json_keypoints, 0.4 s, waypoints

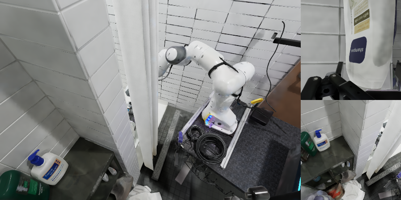R 444 370 -143, -40 84 -36, -90 -43 1, 82. Camera -18 690 838, 40 -50 -76, -78 -62 0
{"arm": {"points": [492.1, 268.8, -99.0, 490.0, 391.3, -143.3, 398.0, 348.0, -142.1]}}

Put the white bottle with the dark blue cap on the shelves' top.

{"arm": {"points": [492.8, 280.4, -111.7, 492.5, 402.5, -157.0, 400.2, 360.5, -156.3]}}
